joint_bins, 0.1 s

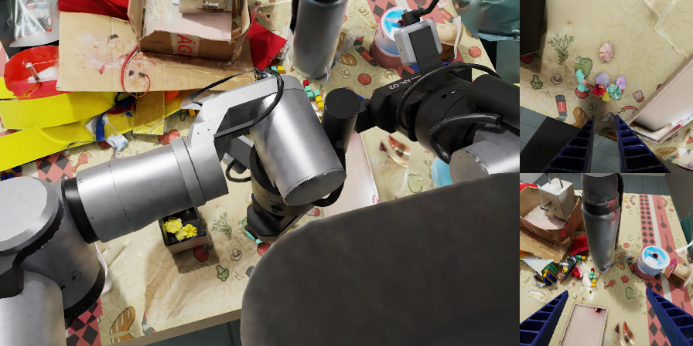R joints -10 -8 -6 -139 -14 87 -93, 435 -221 179, 80 12 -59, 15 -99 0, 103. L joints -77 20 -68 -88 70 89 -23, 298 -50 65, -1 0 -100, 49 -87 0, 27. Camera 101 46 836, 34 -10 -93, -27 -96 0

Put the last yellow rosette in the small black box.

128 128 128 128 128 128 128 255 129 128 128 128 128 128 128 71
